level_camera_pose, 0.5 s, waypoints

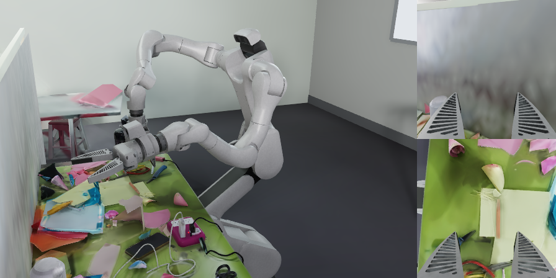R -297 726 1627, 0 100 0, -87 0 -49, 119. L -365 493 1087, -80 11 -59, -60 -8 80, 119. Base. Camera 821, 0 34 94, 100 0 0
R426682657500600500413500451119 L409623522420511441440492580119 B500500500

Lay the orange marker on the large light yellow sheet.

R419685650494599510413499451027 L409623522420511441440493580119
